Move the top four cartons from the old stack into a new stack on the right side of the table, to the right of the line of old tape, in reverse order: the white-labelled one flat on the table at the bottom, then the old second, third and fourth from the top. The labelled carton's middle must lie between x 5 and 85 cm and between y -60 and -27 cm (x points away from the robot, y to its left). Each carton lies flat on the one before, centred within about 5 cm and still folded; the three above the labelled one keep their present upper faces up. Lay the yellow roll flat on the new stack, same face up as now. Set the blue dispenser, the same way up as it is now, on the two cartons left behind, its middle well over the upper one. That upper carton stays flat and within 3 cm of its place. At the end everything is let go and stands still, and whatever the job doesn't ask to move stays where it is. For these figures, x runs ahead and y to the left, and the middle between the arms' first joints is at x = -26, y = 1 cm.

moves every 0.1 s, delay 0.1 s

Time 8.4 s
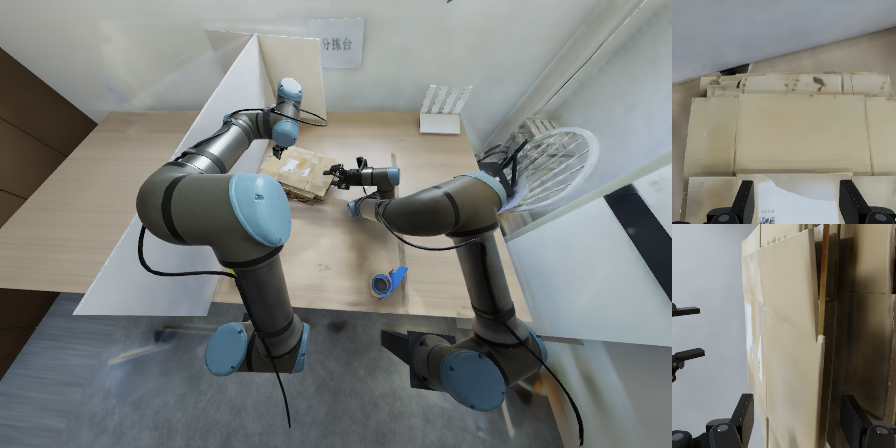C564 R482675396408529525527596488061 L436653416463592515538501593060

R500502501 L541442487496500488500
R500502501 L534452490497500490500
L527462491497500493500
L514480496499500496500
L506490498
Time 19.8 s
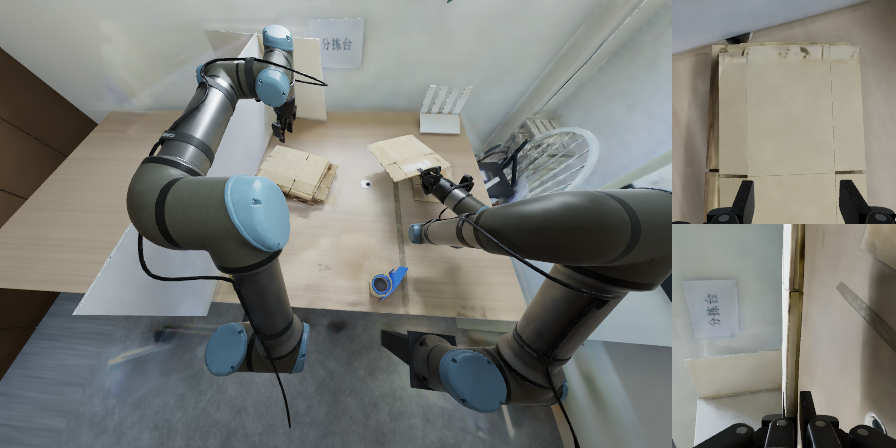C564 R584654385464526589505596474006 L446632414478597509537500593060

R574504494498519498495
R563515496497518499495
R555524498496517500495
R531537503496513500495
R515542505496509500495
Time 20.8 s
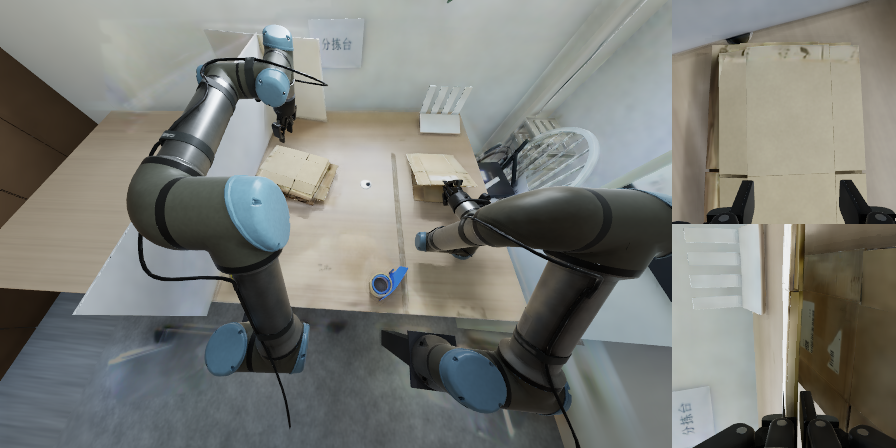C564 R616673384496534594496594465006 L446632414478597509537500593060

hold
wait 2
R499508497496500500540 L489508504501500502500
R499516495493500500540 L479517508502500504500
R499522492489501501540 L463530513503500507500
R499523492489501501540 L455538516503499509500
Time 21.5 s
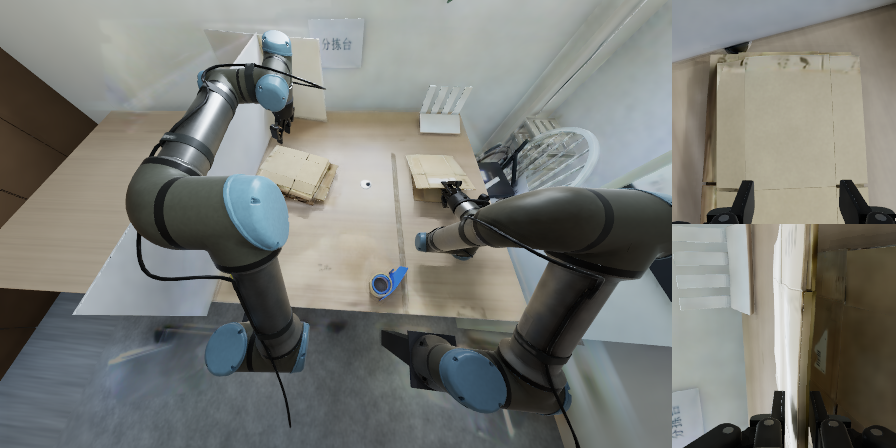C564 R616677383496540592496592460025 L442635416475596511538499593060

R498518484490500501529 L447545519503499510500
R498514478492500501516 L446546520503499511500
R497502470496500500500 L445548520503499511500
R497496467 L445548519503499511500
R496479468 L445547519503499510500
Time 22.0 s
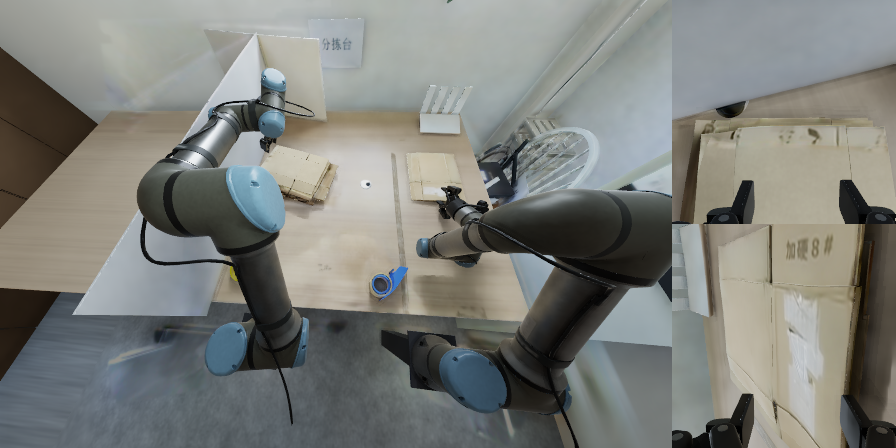C564 R615684374496551586495586449061 L419654425459590516536500593060

R497469472 L446546519503499510500
R498464479 L458543515503499508500
R499469484 L469541510502500506500
R499482492 L485533504
R500492497 L493528501
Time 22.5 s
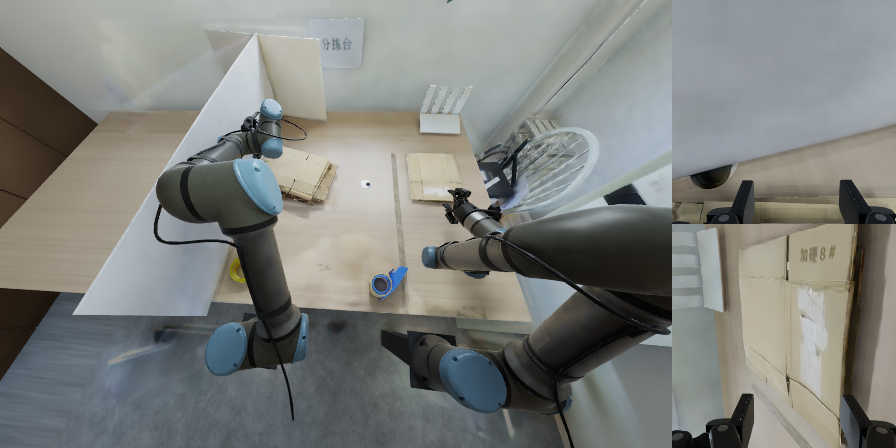C564 R614671363496551586495586449061 L400673432448583520536500593060

L499516500
L499509500
L499503500
L499502500
L499502500
hold
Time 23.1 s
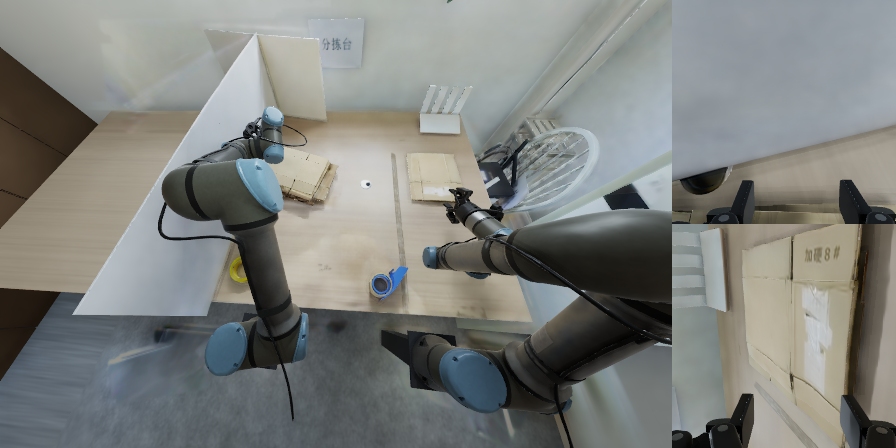C564 R614670363496551586495586449061 L399678432448583520536500593060

hold
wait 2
R486499503500495501500 L509500496
R473498507500491501500 L519500493
R451496513501484500500 L528500489
R440494517502480500500 L529498489
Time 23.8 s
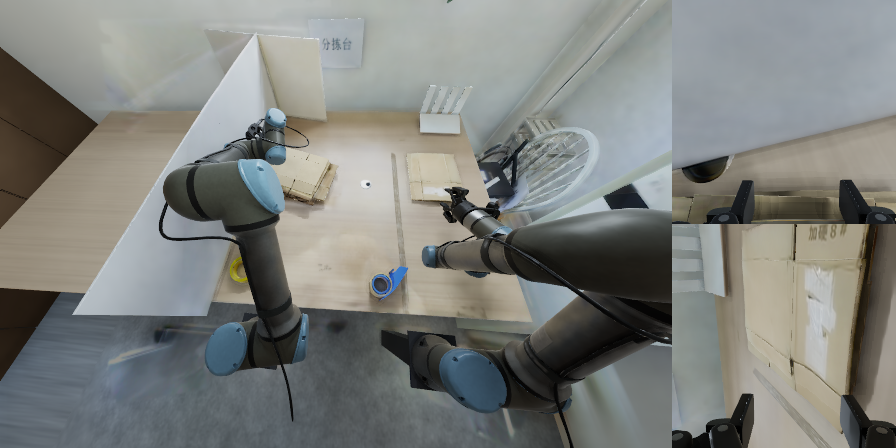C564 R608670365490551586498586449061 L402679430448583520536500593060

R428494520502476500500 L529498489
R426495520502475501500 L529498489
R424497520502475501500 L530498489
R425498519502475501500 L530499489
R425500519503475501500 L529498489
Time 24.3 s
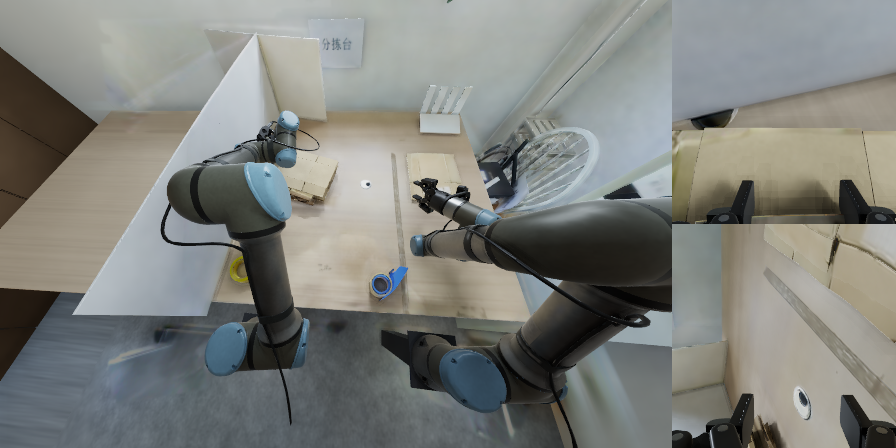C564 R576668374458548577515587454061 L415679425448583520536500593060

R425502519503475502500 L527498489
R425505519503475502500 L517498493
R425507519502475502500 L508499497
R425510519503475503500 L500487500
R426512518503475504500 L498475500500500499500
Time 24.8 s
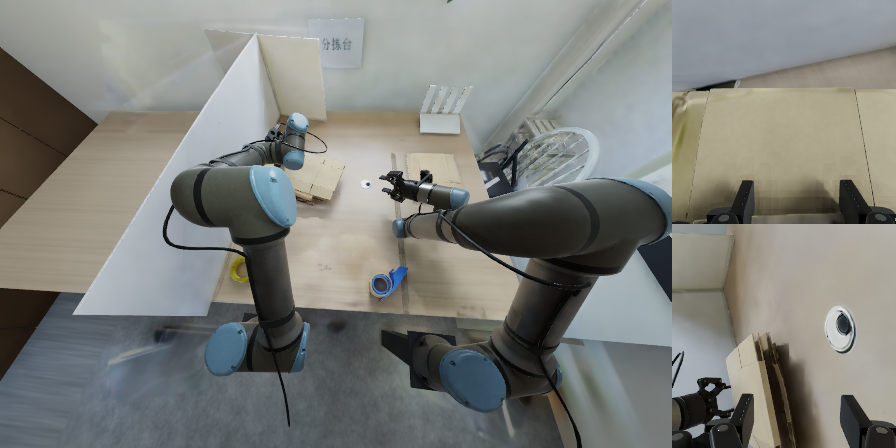C564 R542670383430543557529590467061 L423679422448583520536500593060

R426514518503475504500 L507456496498500495500
R427515518503475503500 L518447490497500490500
R432514517503479503500 L531440484496501486500
R437514515502482502500 L536440481495501485500
R447512513501489502500 L537442481495501485500
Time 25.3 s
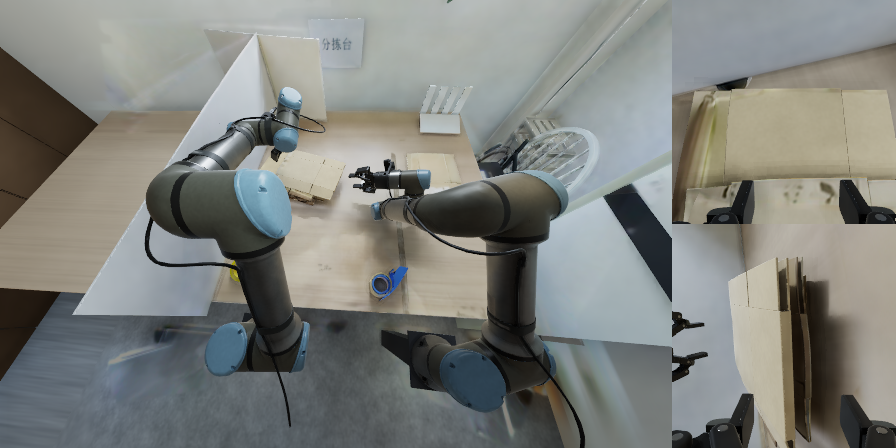C564 R509676391412537529533593483061 L430659418459590515536501593060

R453510512501493501500 L537444481495501486500
R463508510 L530455485496501488500
R467507509 L524463488497501491500
R481505505 L512480494498500495500
R491502501 L505490497
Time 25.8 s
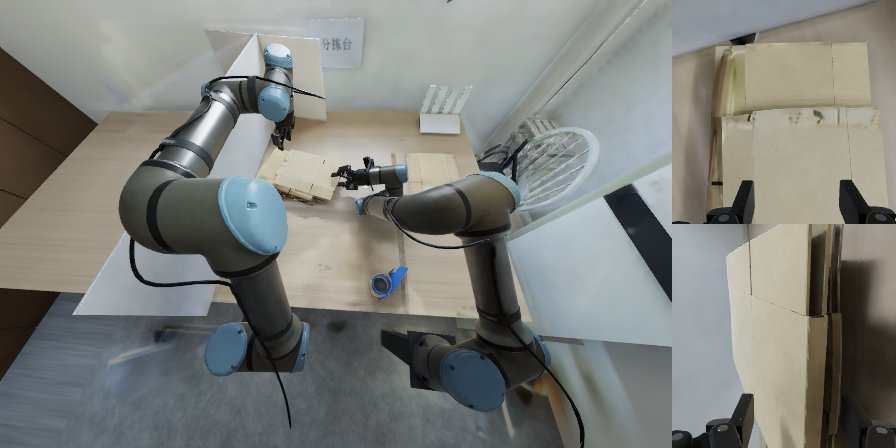C564 R491680397409536522533593487061 L444638411477597509538501593060

L501497500
L501500500
hold
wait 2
R500496500500499502460
R500493500501499503460
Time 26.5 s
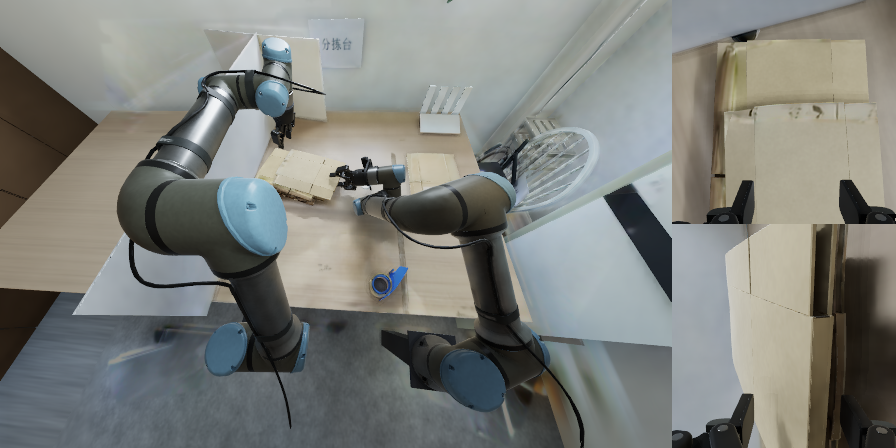C564 R490680397409535521533593487061 L444637411477597508537501593060

R500484501502500506460
R501478501503500507460
R508462498503502509473
R515452495503503509477
R535447490503508508480
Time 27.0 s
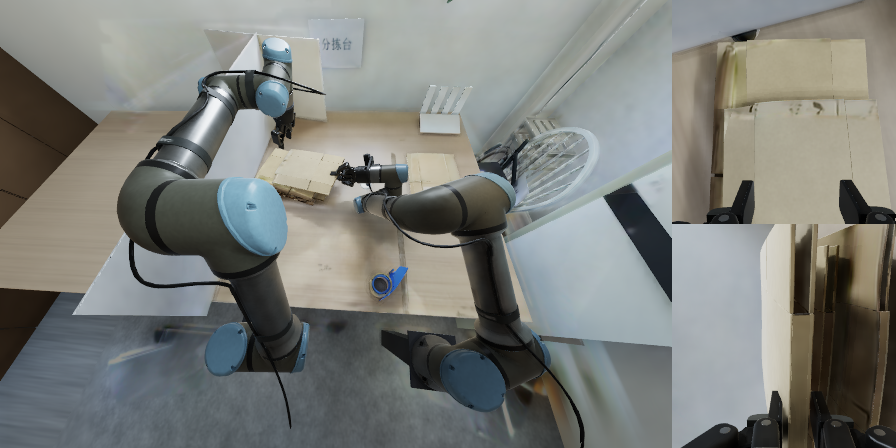C564 R491669396406525523523597490020 L444637411477597508537501593060

R550450488502511505482
R568465488501517502483
R574477491500520501483
R579490492499522500490
R579493493499522499490
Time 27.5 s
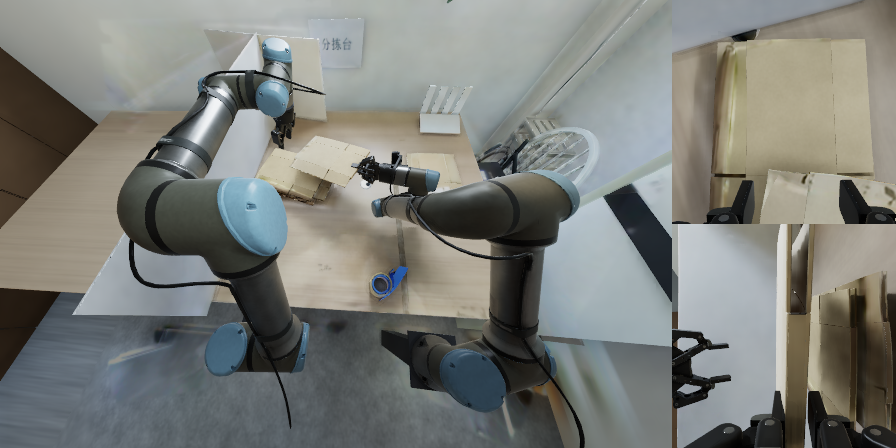C564 R517653391413519545515598488018 L444637411477597508537501593060

R579496493499523499490
R580497494499523499490
R580497493498523499490
R580497493498523499490
R580496492498523499490
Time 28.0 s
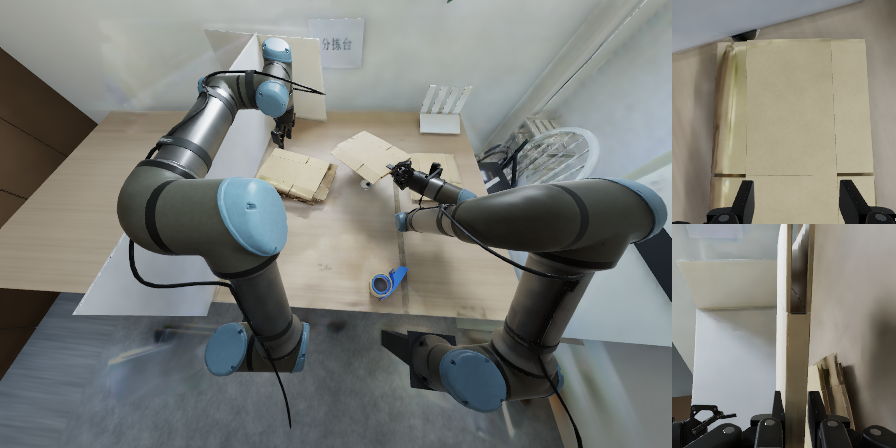C564 R553652388434522572511597480018 L444637411477597508537501593060

R580497493499523499490
R581497492499523499490
R580497492499523499490
R579499492498523499490
R577500493498522498490
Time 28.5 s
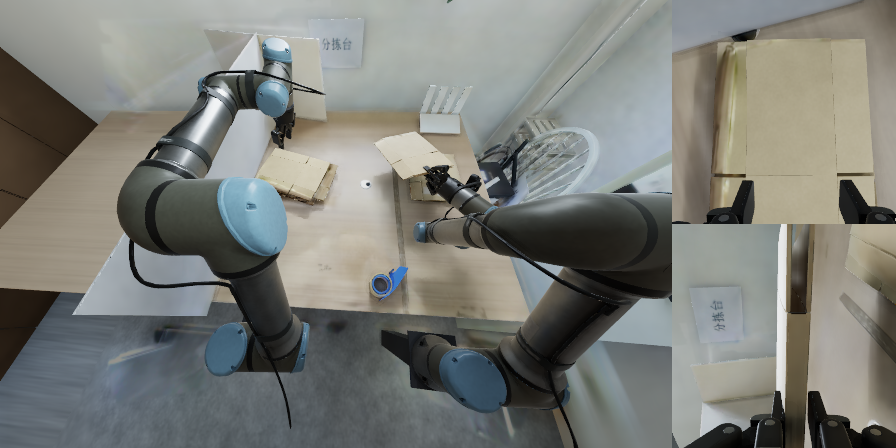C564 R590651384465525590504597475018 L444637411477597508537501593060

R568512496497521499490
R560521498496520499490
R535535502496515500490
R517542505496510500490
R501538505497505500490
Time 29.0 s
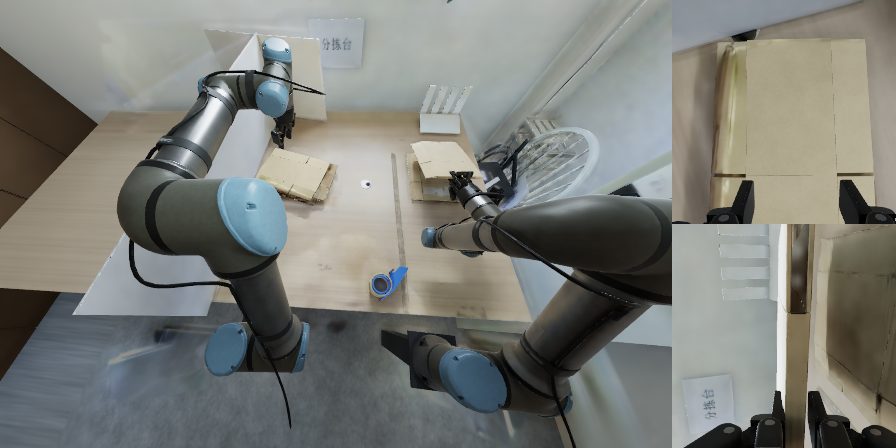C564 R615660383494530595497595469018 L444637411477597508537501593060

R500528503
R500513500
R500506500
hold
hold
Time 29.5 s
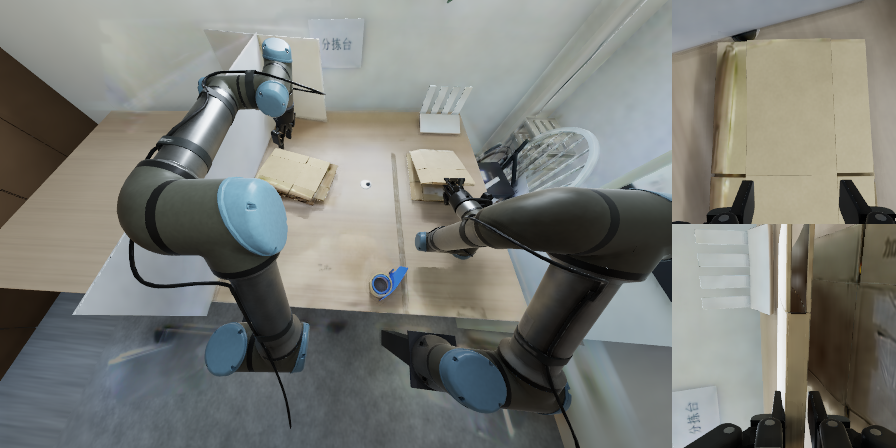C564 R616670384497533595496594467018 L444637411477597508537501593060

R500508498496500501540 L489509504501500502500
R500516496492500501540 L478517508502500505500
R499524493488500501540 L461530514504500509500
R500524492488500501533 L453537517504500510500
R499522486489500501520 L445543519505500512500
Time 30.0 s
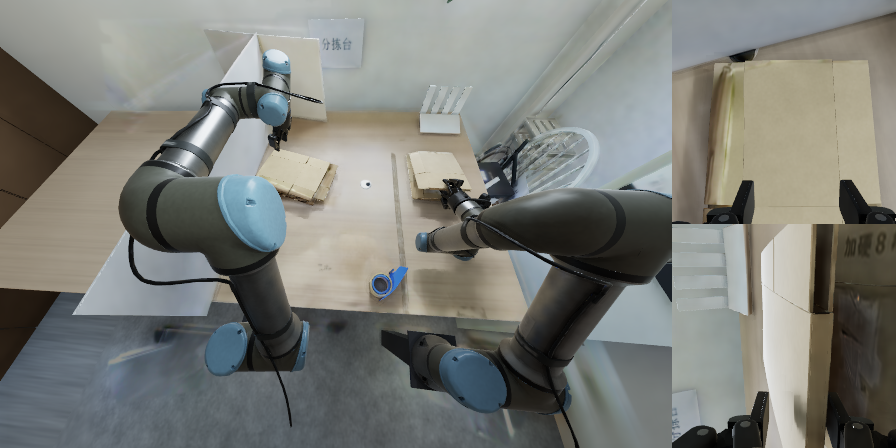C564 R615676382496542591495590458047 L436644414471595512537500593060

R498518481491500501506 L444544520504499512500
R498508472495500500500 L443545520505499513500
R497499467 L443546520504499512500
R497481466 L443545520505500512500
R497469469 L444545520504499512500
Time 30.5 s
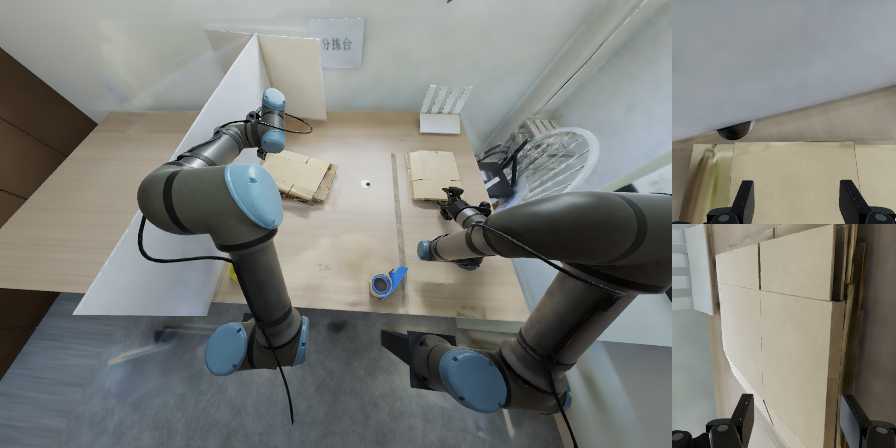C564 R614681371496551586495586449061 L410664424453586519537500593060

R498464477 L456542515503500510500
R498468483 L467539511502500507500
R499482492 L484531505501500503500
R500492497 L492526502
L499515500
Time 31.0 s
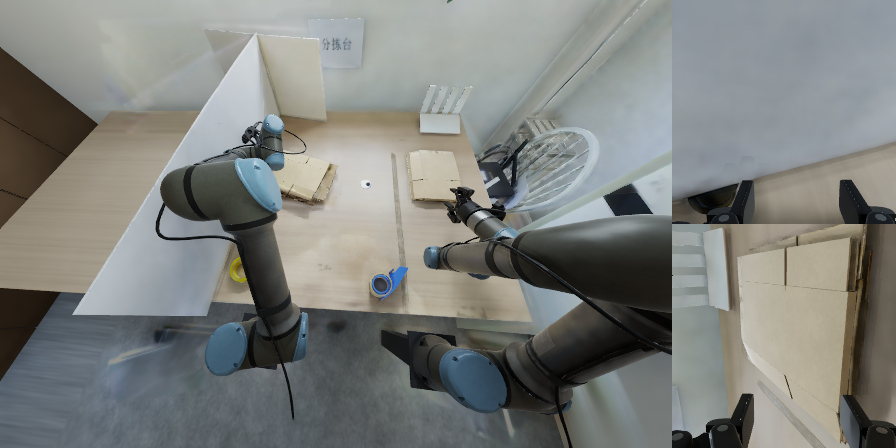C564 R613668362496551586495586449061 L394681430443579522536500593060

L499507500
hold
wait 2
R486499503500495500500 L510500496
R473499506500491501500 L521500492
R450498512501484501500 L530500488
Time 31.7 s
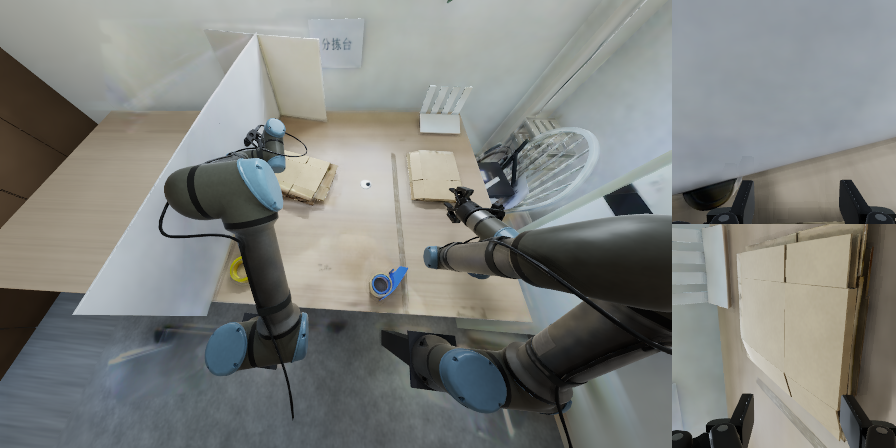C564 R611668363493551586496586449061 L396684429443579522536500593060

R438497515502480501500 L531498488
R427498517502476500500 L532498488
R425498517502475500500 L533498488
R424500517502475500500 L532498488
R423502517502475501500 L530498488
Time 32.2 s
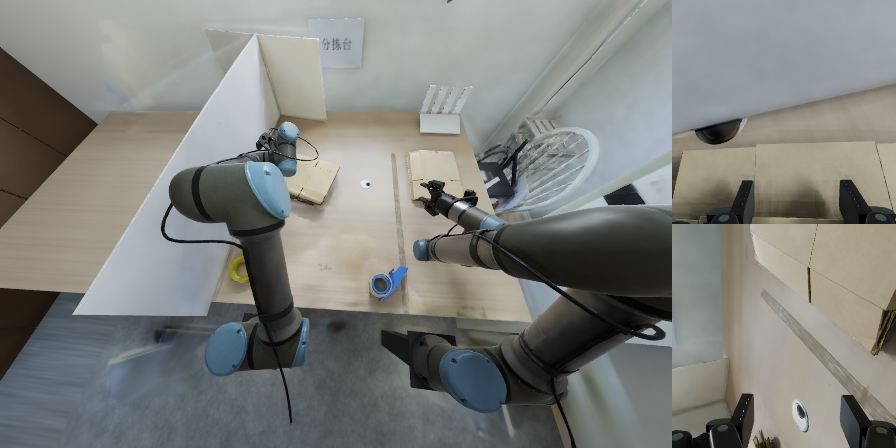C564 R582667370465548580512587453061 L410684423443579522536500593060

R424505516502475501500 L518498493
R424507516502475501500 L508498497
R425510516501475501500 L500484501
R425512516501475501500 L499471502
R425516516501476502500 L516454499498500494500
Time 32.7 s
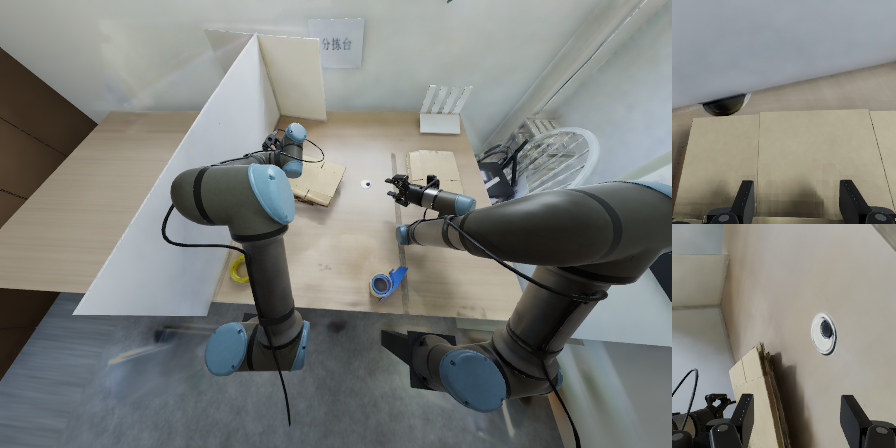C564 R547669378435546561528589463061 L416682421443579522536501593060

R426518515502476502500 L533448494496501488500
R426520515502476502500 L551443490494501483500
R427520515502476502500 L555444489494501483500
R431520515501479502500 L557446489494500483500
R436519514501482502500 L555447489494501483500
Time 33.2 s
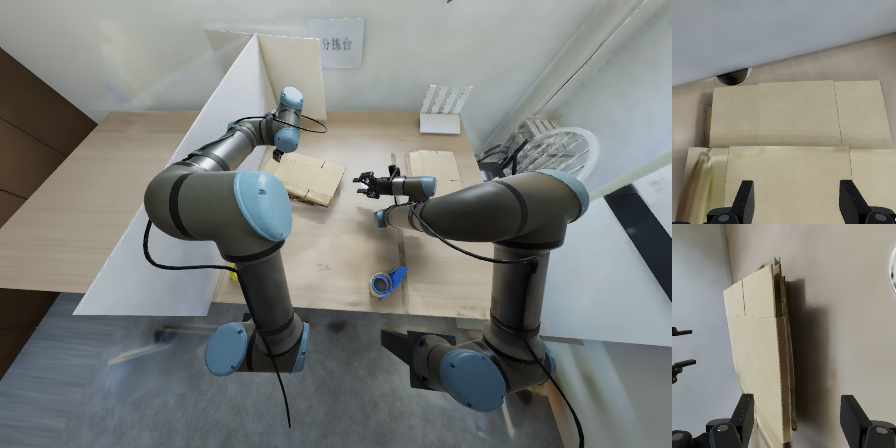C564 R514677386415542533536591478061 L434659417461591515537501593060

R447515512501488501500 L545457491495501486500
R454513511500493500500 L536464493496501489500
R463510509 L519481496498500494500
R467509509 L508490499
R481505505
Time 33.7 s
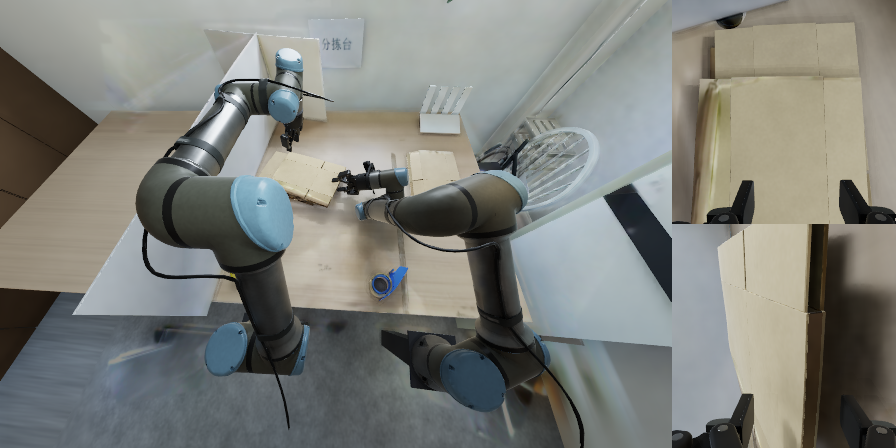C564 R491683391411541521538591484061 L451643413478597509538501592060

R492503502
hold
hold
R500497500501500502460 L494497487501497501490
R500494500501500503460 L489496473500494503490
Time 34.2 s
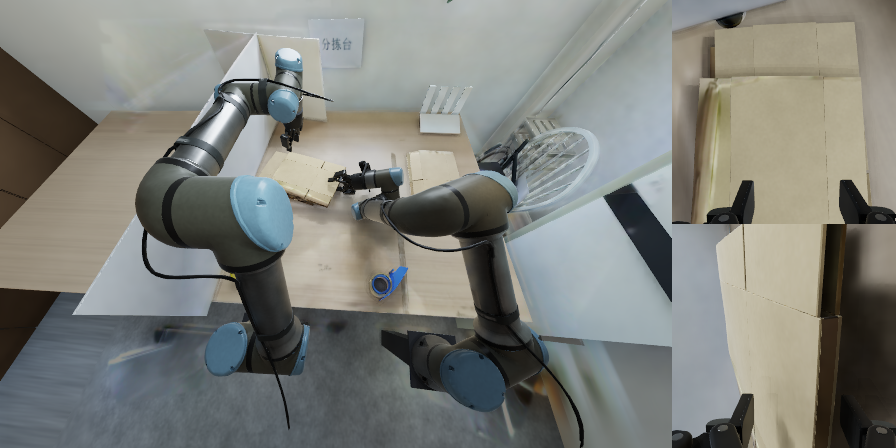C564 R488684392411540521538591485061 L450643413478597509538500593059

R500486500502500506460 L481495452500489505491
R500481500503500507460 L477496442500486506500
R503466499504501510470 L472499432500484506500
R507456497504502511473 L471501430500483506500
R523445493504505510475 L470506428500483506500
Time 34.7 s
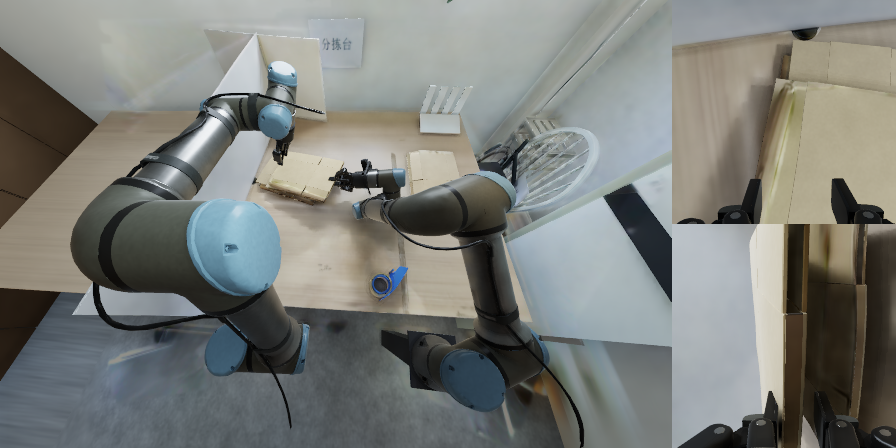C564 R489675392407529523528595489025 L441642389469595504519503598050

R535441489504507509477 L471509428500483507500
R553450488502512506479 L471515429500484507500
R562462489501516504479 L472517430500484507500
R572478492500519501479 L472522431500484506500
R573485493500520500490 L473524431500484506500
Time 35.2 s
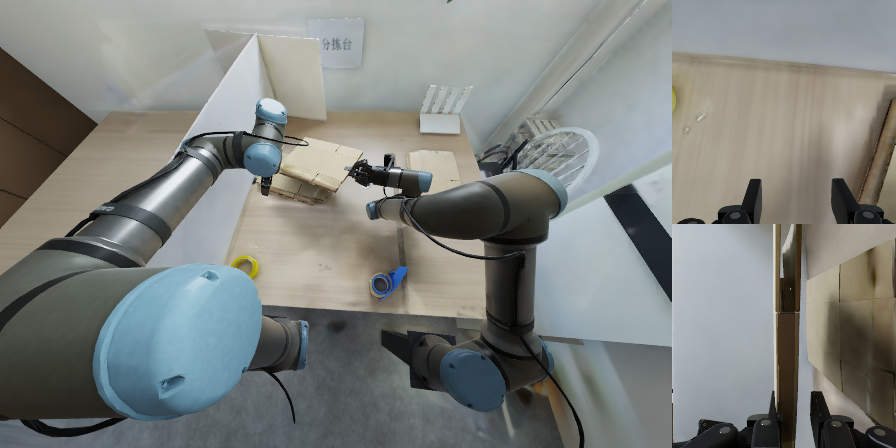C564 R509654387410519540515598489021 L428648357459591494492503600050

R575492494499521499490 L473529433500484506500
R575493494498522499490 L473531434500485507500
R576493494498522499490 L474533437500485506500
R576493494499522499490 L476534438500486506500
R576493493499521499490 L481529451500488504500
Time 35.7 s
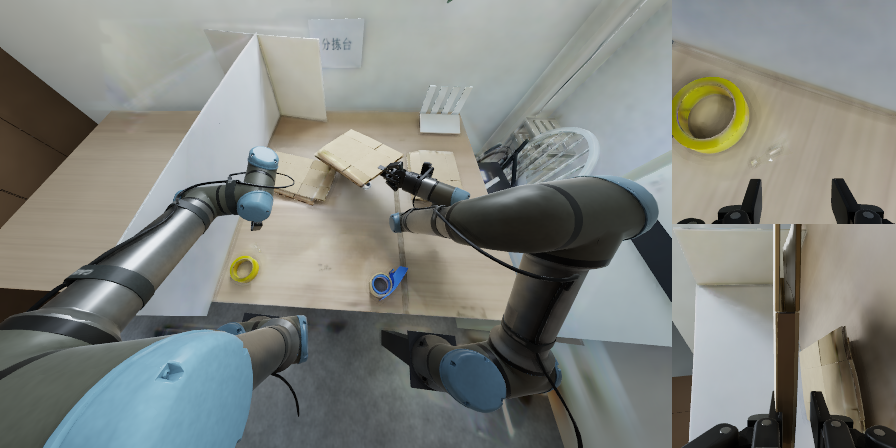C564 R543650384429521567512598482021 L415661327453587483468501595050

R576494493499521499490 L485524462500491504500
R576494493499521499490 L492512481500495502500
R576494493499522499490 L496505491
R576494493498522499490
R576494493498522499490
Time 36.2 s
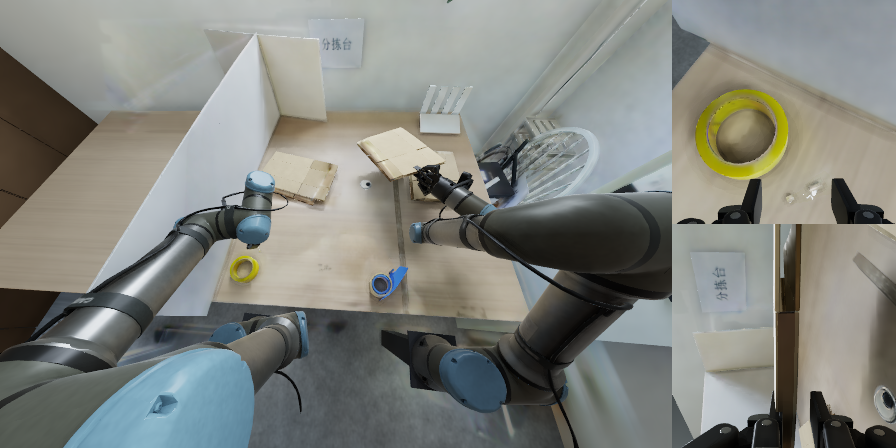C564 R578648381456524586507597477021 L410669314452585478458500591050

R574497494498521499490
R572500494499521499490
R561512496498519500490
R552522498497518500490
R529535503495513500490
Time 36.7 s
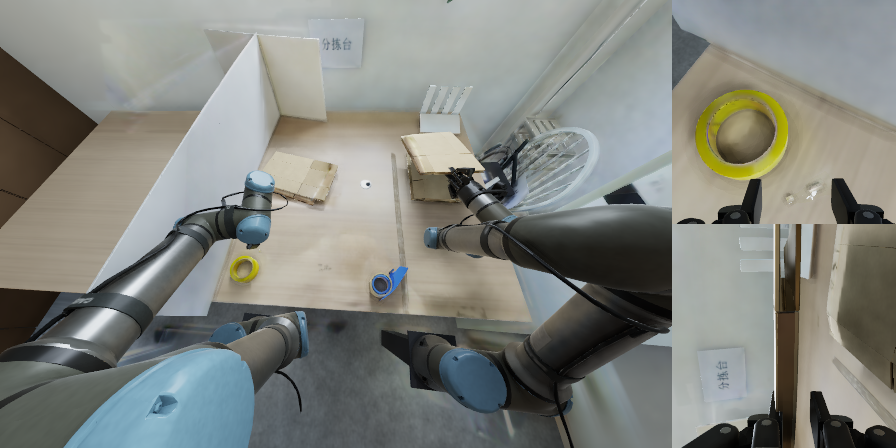C564 R610650379486527595499596473021 L410669314452585478458500591050

R513540505495509500490
R500535504497504500490
R500526502
R500512500
R500505501
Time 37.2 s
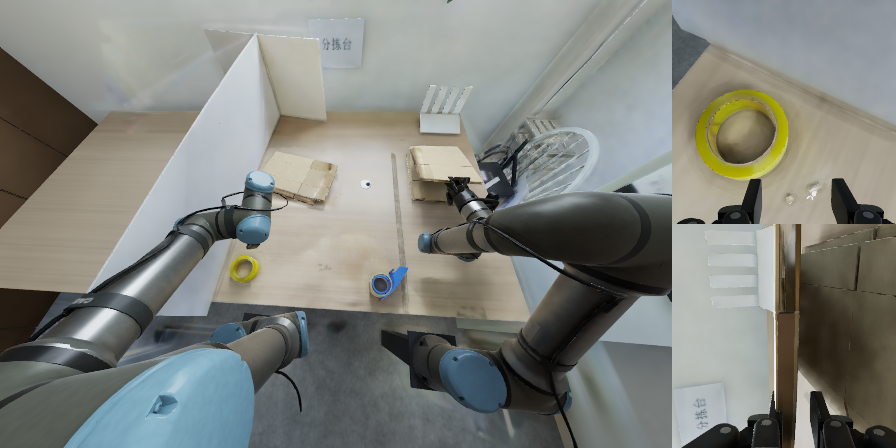C564 R615664380497532595496595468021 L410669314452585478458500591050

R499499500
hold
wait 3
R500508498496500500540 L495508495
R500516495492500501540 L490515490
R500524493488500501540 L482526483
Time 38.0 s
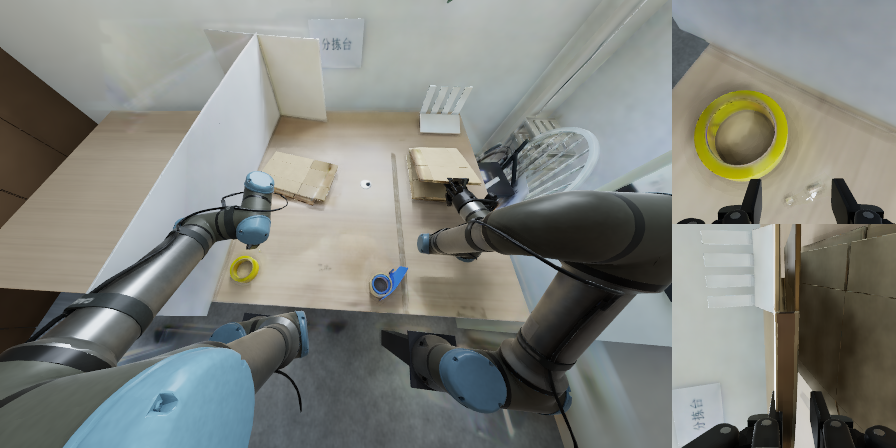C564 R615666380496534594496594466026 L409670313452585478458499591050

R499525492488500501530 L479531480
R499523487488500501516 L477534480
R499520481490500501500 L479533483
R497508472494500501500 L481531487
R497500467 L483531490
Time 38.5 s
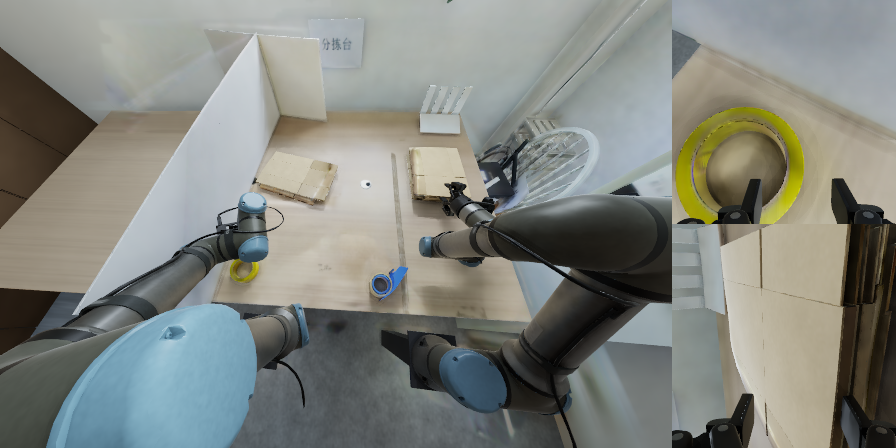C564 R615676374496550586495586450060 L400684306452585478458499591050

R497481466 L487525493
R497470469 L489521494
R498465477 L494511496
R498469483 L498506497
R499482492
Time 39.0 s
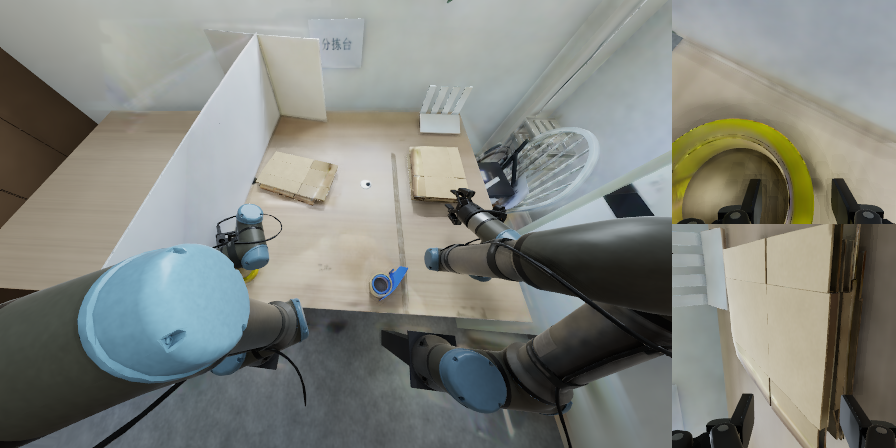C564 R613667360496551586494586449060 L394693303452585478458500591050

R500492496
hold
hold
L500500500500501500460
L500499500500501500460
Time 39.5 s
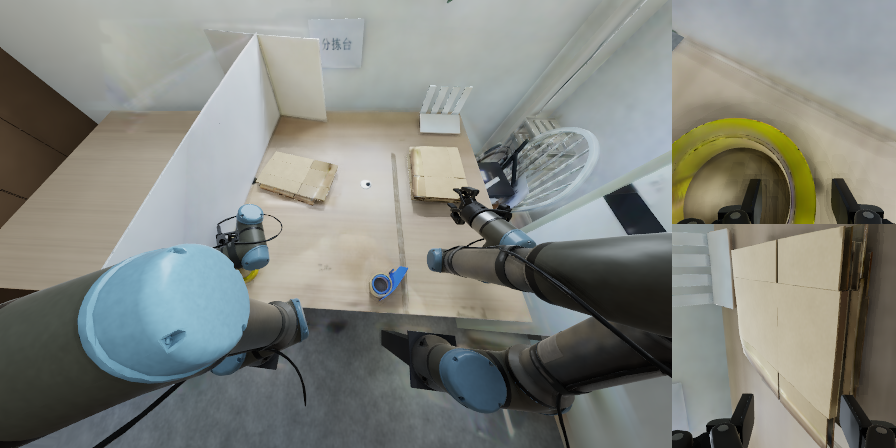C564 R613663359496551586494586449060 L394693303452585478458500591049

L500499500500500500460
L500499500500500500467
L500499500500500500480
L500499501500500500480
L501483501500501500480
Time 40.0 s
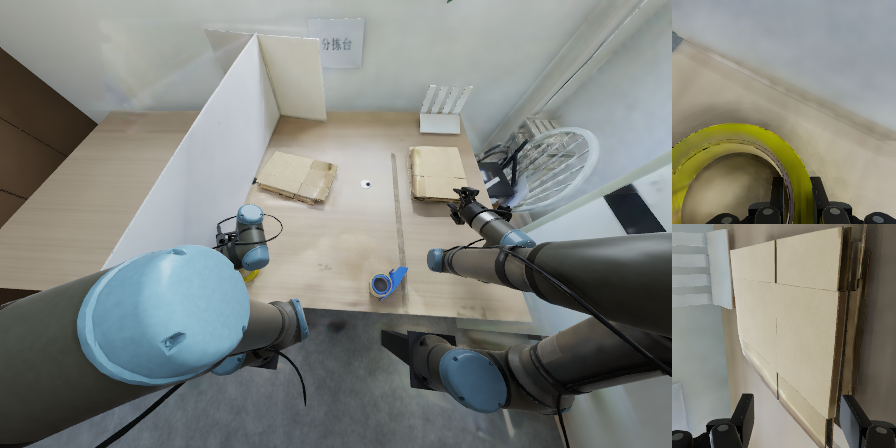C564 R613663359496551586494586449060 L395693303452585478459500591020

L503467502500503500490
L507443504500506500490
L510432505500508500490
L523428511500512500490
L534434515500516500490
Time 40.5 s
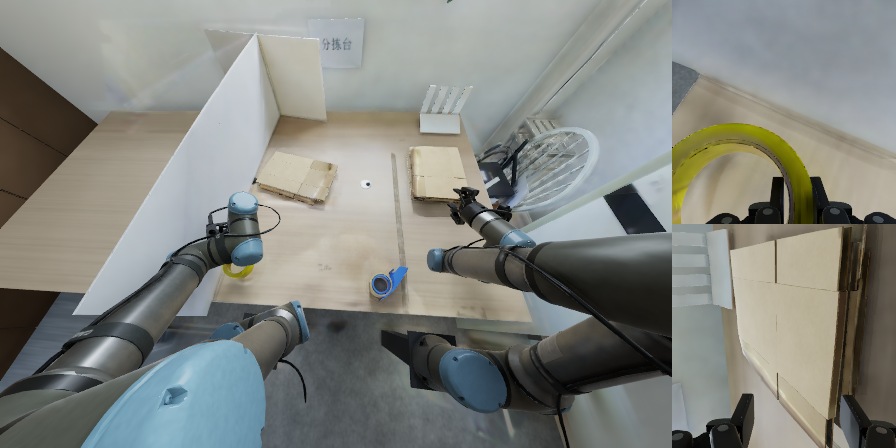C564 R613663359496551586494586449060 L398673304450585482466500594020

L555455524500521500490
L566472529500525500490
L576491533500527500490
L576496533500527500490
L577500533500527500490
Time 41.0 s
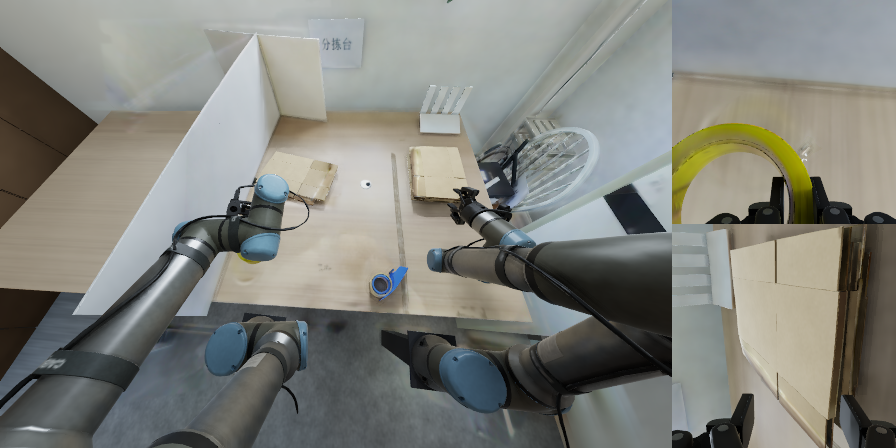C564 R613663359496551586494586449060 L425657316447585501501500600020

L578500534500527500490
L578500534500527500490
L578500534500527500490
L578500533500527500490
L579501533500527500490
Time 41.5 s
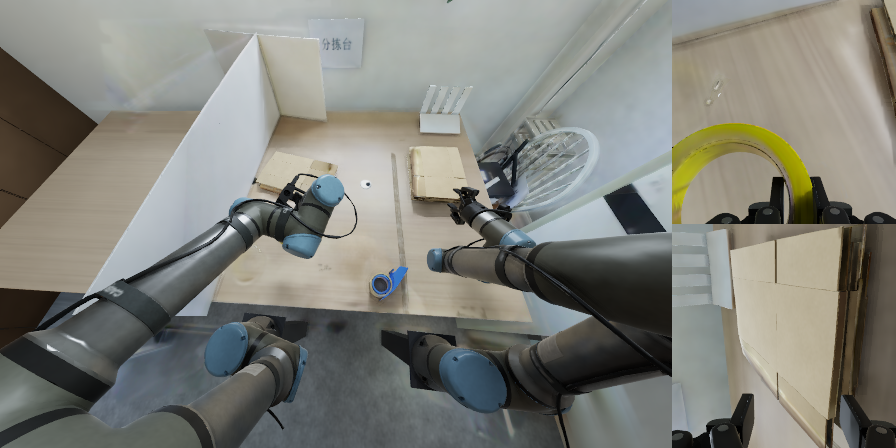C564 R613663359496551586494586449060 L461656331452585523543500590020

L579501533500526500490
L578501533500527500490
L578500533500527500490
L578500533500527501490
L579500533500526501490
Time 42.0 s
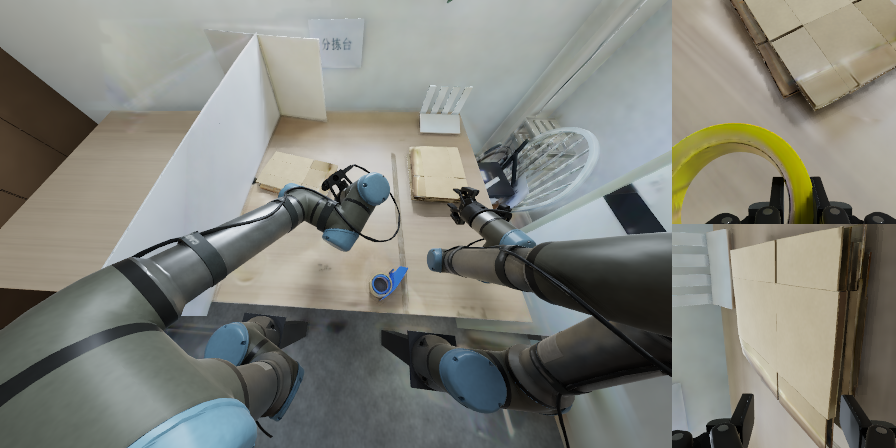C564 R613663359496551586494586449060 L497656346467585541577499564020

L579501533499527500490
L579501533499527500490
L579501533500527500490
L579501533500527500490
L579501532500527500490
